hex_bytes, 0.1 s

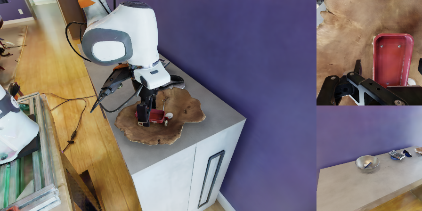R -51 412 432, 0 100 0, 22 0 98, 88. Camera 450, -4 64 77, 100 5 0

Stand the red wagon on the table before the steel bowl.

80080080080080080073C
